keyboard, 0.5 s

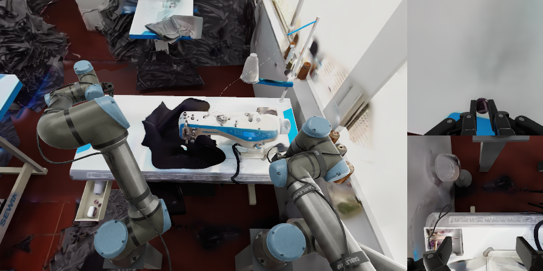R 364 890 412, 0 100 -1, -100 0 1, 88. L -527 1026 812, 0 100 0, 24 0 -97, 20. Camera 1083, 2 84 54, 100 -2 0

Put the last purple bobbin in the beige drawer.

R> x1 L> a1 s8 x20
